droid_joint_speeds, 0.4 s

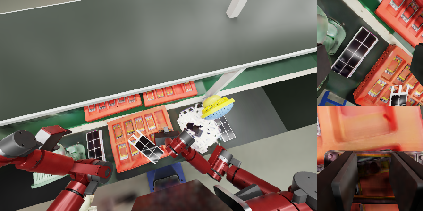R joints 127 -115 -119 -75 -17 100 40, 345 -73 74, 40 -5 -92, -14 -99 0, 29. L joints -138 -113 88 -113 36 142 -23, 419 430 299, 27 1 -96, 64 -75 17, 78. Camera 275 -8 904, 30 -8 -95, -25 -97 0

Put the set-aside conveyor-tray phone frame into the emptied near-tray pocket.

[0.03, -0.02, 0.02, -0.04, 0.00, 0.07, -0.03, 0.60, 0.00, 0.00, 0.00, 0.00, 0.00, 0.00, 0.00, 0.00]
